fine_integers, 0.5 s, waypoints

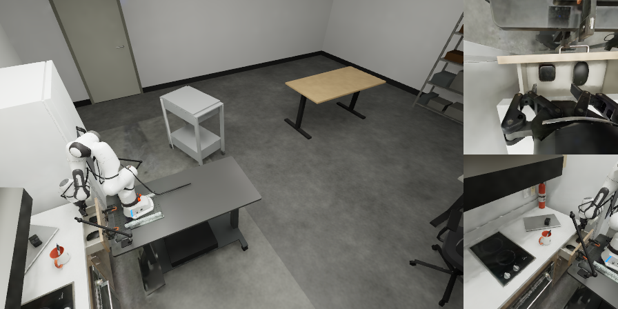R 339 -159 -17, -7 2 -100, -1 100 2, 82. Camera -183 1389 1584, -33 -68 -65, -90 44 0
33883,-15886,-1735,109,-30688,-310,8180

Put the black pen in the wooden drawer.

35150,-10438,19882,544,-29802,14,3518
